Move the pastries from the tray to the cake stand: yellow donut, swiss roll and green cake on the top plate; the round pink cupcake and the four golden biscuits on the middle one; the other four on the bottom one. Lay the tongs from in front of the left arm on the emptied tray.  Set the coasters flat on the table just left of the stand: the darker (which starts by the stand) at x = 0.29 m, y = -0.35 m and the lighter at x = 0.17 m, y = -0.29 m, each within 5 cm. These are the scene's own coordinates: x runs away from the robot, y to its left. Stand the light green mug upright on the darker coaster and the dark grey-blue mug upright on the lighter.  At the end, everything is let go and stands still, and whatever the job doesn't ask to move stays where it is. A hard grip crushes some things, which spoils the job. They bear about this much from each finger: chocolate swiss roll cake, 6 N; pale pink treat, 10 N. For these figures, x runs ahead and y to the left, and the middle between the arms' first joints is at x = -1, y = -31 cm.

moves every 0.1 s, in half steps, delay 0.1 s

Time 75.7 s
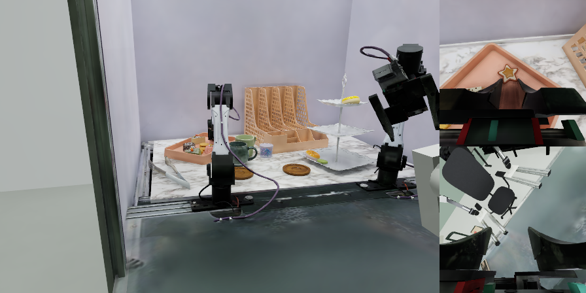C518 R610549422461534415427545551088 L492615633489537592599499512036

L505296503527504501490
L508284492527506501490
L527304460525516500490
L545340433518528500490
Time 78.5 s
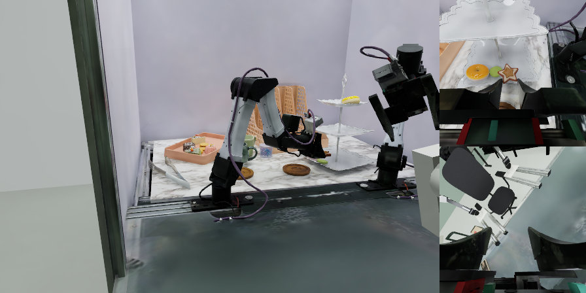C518 R610549422461534415427545551088 L603606547591521537538497408036

L570510532511498487490
L560516524509498487490
L538524513508498492490
L526530504504500493490
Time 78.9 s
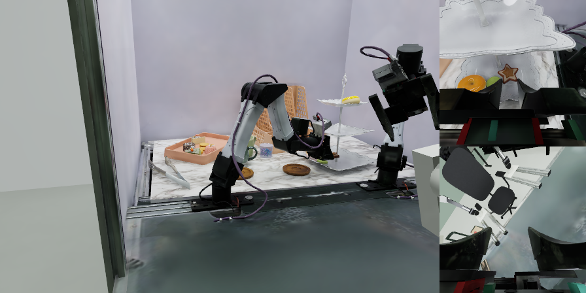C518 R610549422461534415427545551088 L612611551591520537538497408036

L516514500506500492490
L515498502508500490490
L517484504509500487490
L517480504509500487490
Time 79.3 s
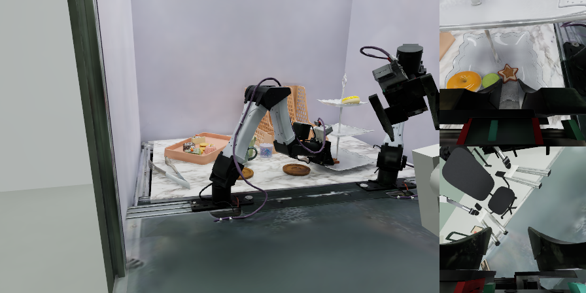C518 R610549422461534415427545551088 L613616551590523537539497408036

L517480504509500487490
L517482502509500487490
L515482502509500487490
L513482503508500490490
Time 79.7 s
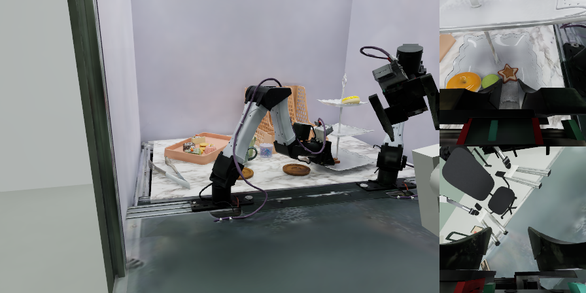C518 R610549422461534415427545551088 L614616551590521537538497408036

L508480506506500490490
L505482505504500493490
L503488503
hold
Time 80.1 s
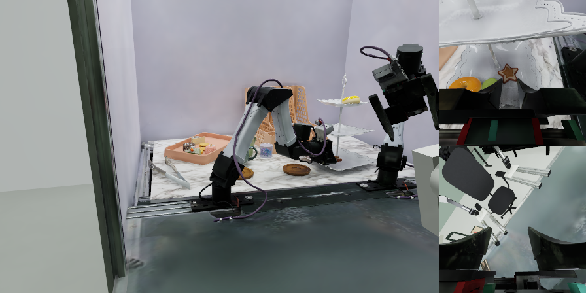C518 R610549422461534415427545551088 L615614551591516537538499408036

L498504500
L498506500
L498506500
L498506500
L498506500
L498504500
L498504500
L498504500
L498504500
L498498500499498502524
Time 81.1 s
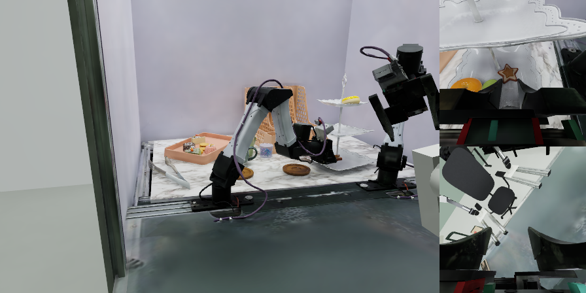C518 R610549422461534415427545551088 L615613551591515538538499408036

L498492500499498502524
L498490500499500502521
L498488500
L500484500
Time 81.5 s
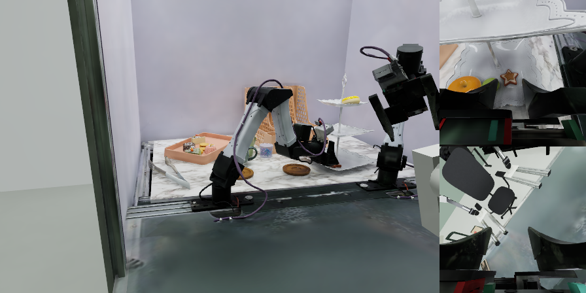C518 R610549422461534415427545551088 L615614551591517538538498408059

L500480502
L500478502
L500478502
L500478500
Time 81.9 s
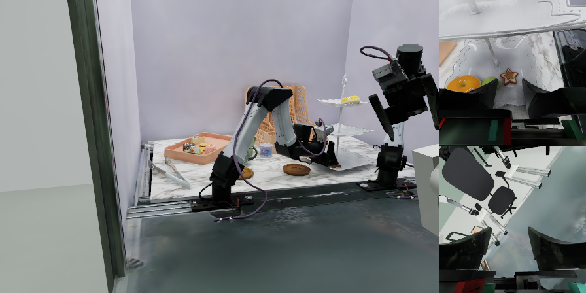C518 R610549422461534415427545551088 L615615551591518537538498408059

L502478500
L502478501
L500484502
L500494500
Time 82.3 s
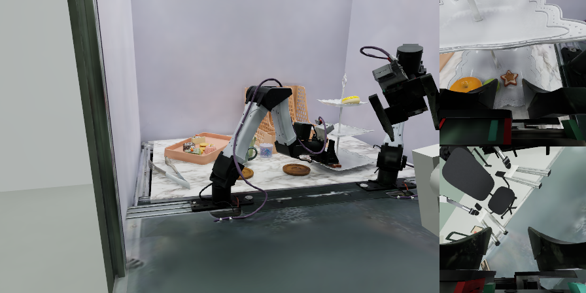C518 R610549422461534415427545551088 L615612551591517538538499408059

hold
hold
hold
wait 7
L486462495504500493528
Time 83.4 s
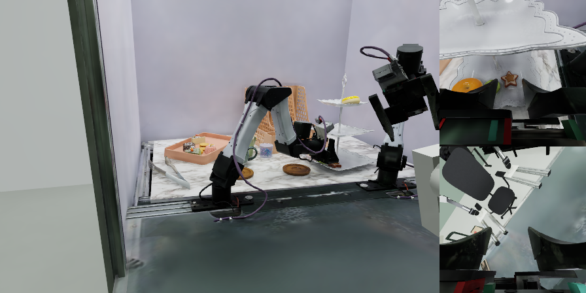C518 R610549422461534415427545551088 L615612551591516538538499408059

L473422490511500485528
L450418480511500487521
L433428471510500489500
L407458465505500495500
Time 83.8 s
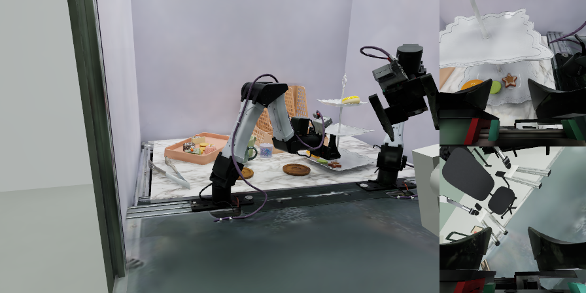C518 R610549422461534415427545551088 L612603549592511538538500408087

L387490458
L377494471497494505500
L380478489497488505500
L377450529497474503500
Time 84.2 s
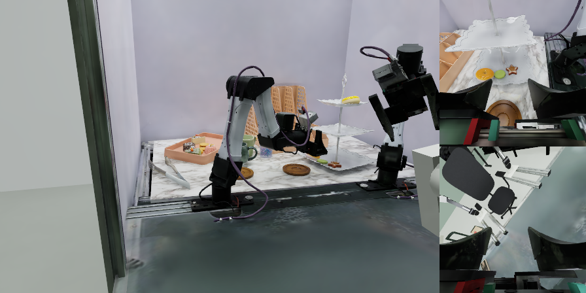C518 R610549422461534415427545551088 L595598545591510541541500409087

L368448556491464506500
L353456582485454508500
L345470596482448511500
L337498598476446512500
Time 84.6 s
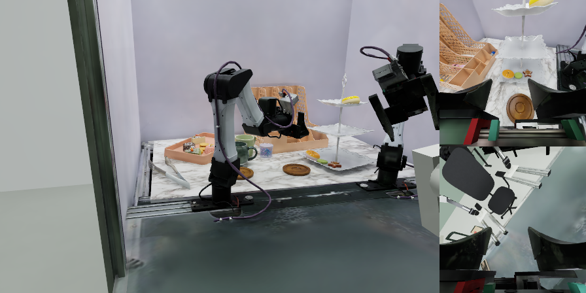C518 R610549422461534415427545551088 L576581554582504557557502418087

L335512601474444511500
L334530601472444511500
L334544601467444510500
L333534599471444507500
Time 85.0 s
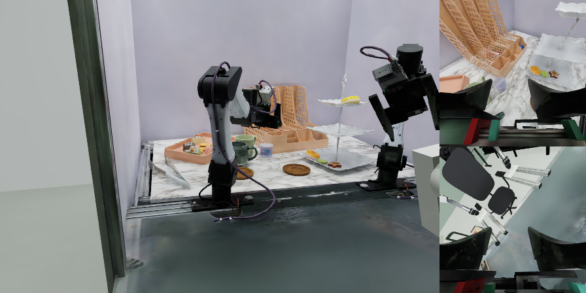C518 R610549422461534415427545551088 L553578568564511576577499436087

L333522599474444504500
L333516597476444504500
L332510595478444503500
L330510596480444501500
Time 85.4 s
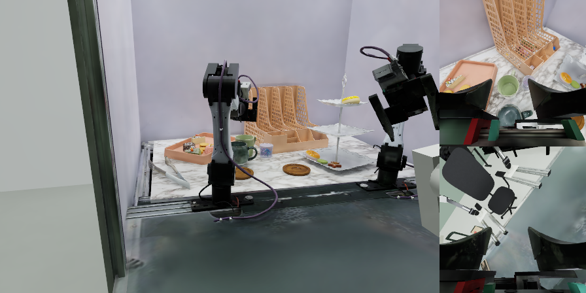C518 R610549422461534415427545551088 L523576586536519592593497464087

L330512596480444501500
L332524602479442499500
L335534607479440499500
L347550612479440499500
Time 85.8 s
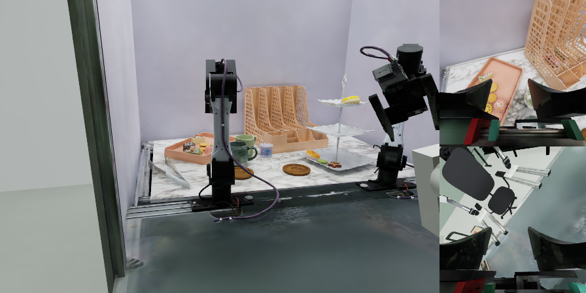C518 R610549422461534415427545551088 L498572602509523597600497492087

L353562615481440499500
L373576602483446498500
L390584587485452498500
L421612548483464496500
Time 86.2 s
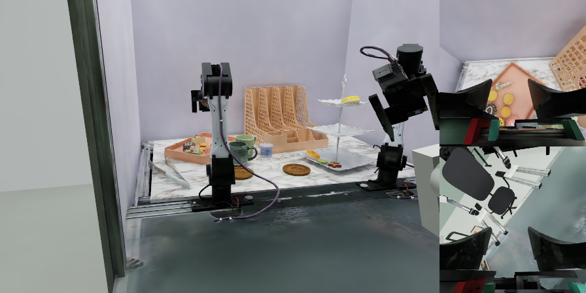C518 R610549422461534415427545551088 L479577621484528595598498518087

L446634522481472497500
L467620502485482498500
L477594499489488499500
L484564496496492499500
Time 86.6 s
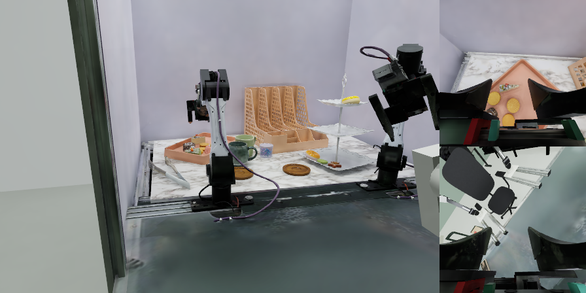C518 R610549422461534415427545551088 L472590625473535590596499529087

L487546497498494499500
L488542495496494499500
L488544495496494499500
L488546493493494498500
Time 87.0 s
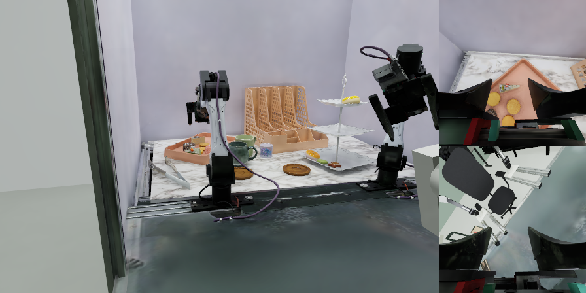C518 R610549422461534415427545551088 L472591625473534590595499530087

L488546495493496498500
L490546494493496498500
L492538494494496500500
L495520495
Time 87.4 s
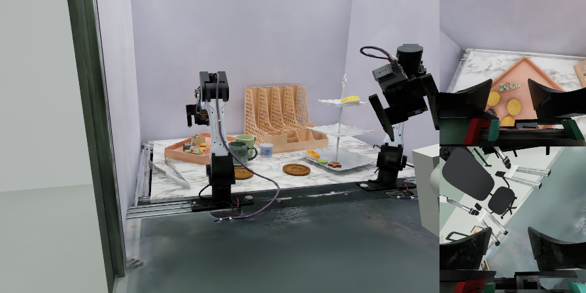C518 R610549422461534415427545551088 L471596625471536589595499531087

hold
L499488502
L501488504
L500488502
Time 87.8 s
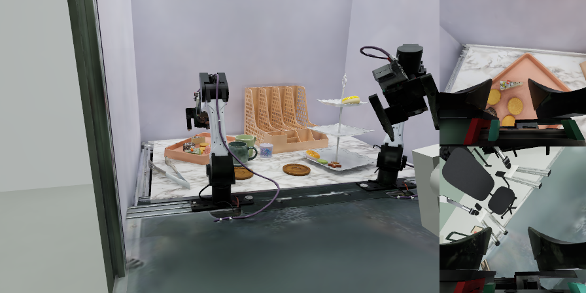C518 R610549422461534415427545551088 L471598624470537588595499532087

L500490502
L500490502
L500490502
L500490502
L500490502
L500490502
L501506504
L501520504
L501546506
L503574505
L502596501
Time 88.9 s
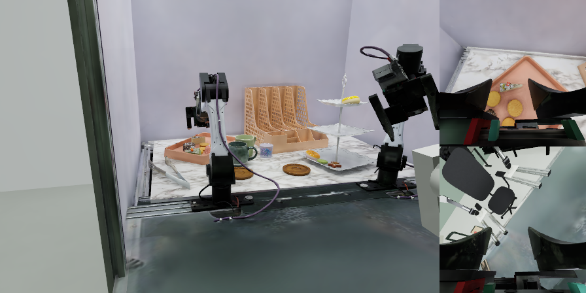C518 R610549422461534415427545551088 L470597626470534589595498532087

L505608497493502498500
L505586495494502500500
L503558497
L503534497
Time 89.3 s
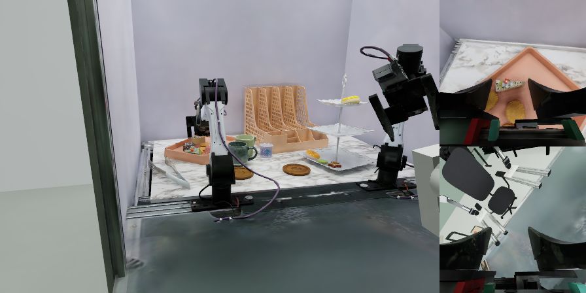C518 R610549422461534415427545551088 L470609626470536589595499532087

L505526497
L505530495
L504534491494502500500
L504536491493502498500
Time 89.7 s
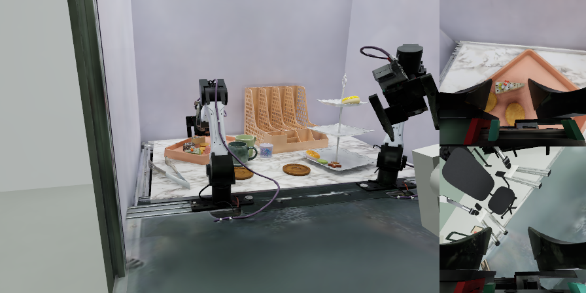C518 R610549422461534415427545551088 L470608627470533590595498532087

L504538491493502498500
L504536491493502498500
L504528493494502500500
L503514497
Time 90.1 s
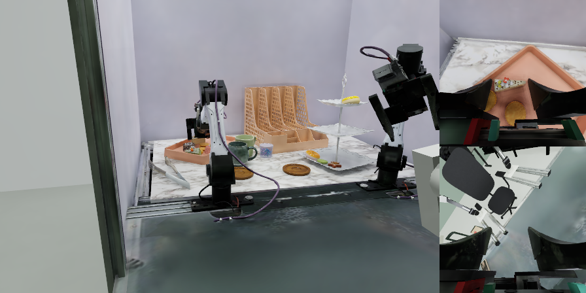C518 R610549422461534415427545551088 L470611626470535589595499532087

hold
L502494501
L500494502
L500494502
L500494502
L500494502
L500494502
L500494502
L500494502
L500494502
L500494502500500500476
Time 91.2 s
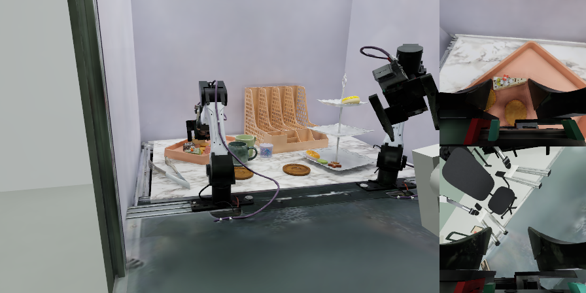C518 R610549422461534415427545551088 L471613625471536588595499532087

L500494502500500500476
L500494502500500500482
L500494502
L500494502
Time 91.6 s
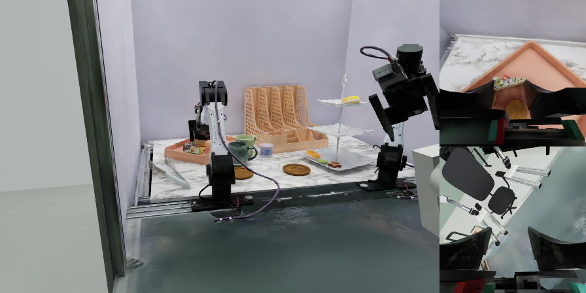C518 R610549422461534415427545551088 L471613625471537588595499532065

L500494502
L500494502
L500494502
L499494502
L500494502
L500494502
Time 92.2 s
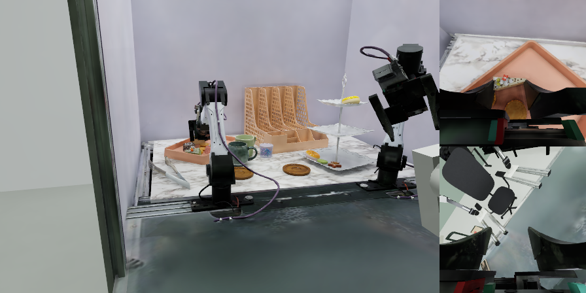C518 R610549422461534415427545551088 L471614625471537588595499532065

L500494502
L499494502
L500494502
L500496500
L500496500
L500496500
L500496500
L500496500
hold
L498410509515500502500
L498326517530500503500
L504306501526502504500
L509306485519502503500
L532344453511512501500
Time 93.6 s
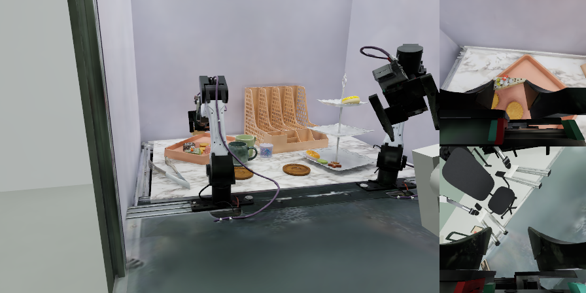C518 R610549422461534415427545551088 L470596626470529591595497532065

L552396427500522500500
L581442404492534500500
L603470386488544501500
L632494383486550501500
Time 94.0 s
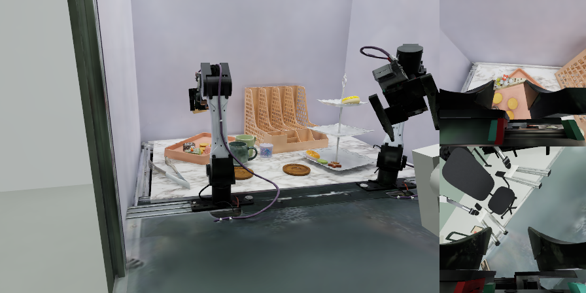C518 R610549422461534415427545551088 L475571616477520595597495525065

L650508384488556501500
L662536390490558500500
L665560393490556500500
L666578397490554502500
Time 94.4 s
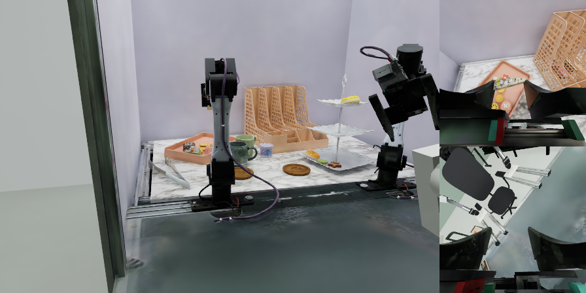C518 R610549422461534415427545551088 L495565599501520598600495500065

L665576403494552501500
L664562404500550500500
L659550403504548499500
L657542401508546498500
